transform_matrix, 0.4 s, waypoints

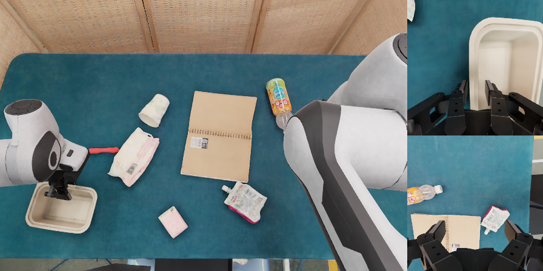R 380 -235 294, 0 0 -100, -100 1 0, 85. L 282 390 38, -38 2 -93, -92 6 38, 27. Camera 169 -10 868, 36 2 -93, 8 -100 1
right matrix: -0.006 -1.000 0.000 0.380 -1.000 0.006 -0.002 -0.235 0.002 0.000 -1.000 0.294; gripper: 0.085
left matrix: -0.069 -0.923 -0.379 0.282 -0.998 0.065 0.025 0.390 0.002 0.379 -0.925 0.038; gripper: 0.027

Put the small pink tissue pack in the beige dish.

right matrix: -0.005 -1.000 -0.001 0.380 -1.000 0.005 -0.002 -0.235 0.002 0.001 -1.000 0.294
left matrix: -0.067 -0.927 -0.369 0.304 -0.998 0.061 0.027 0.384 -0.003 0.370 -0.929 0.111; gripper: 0.067
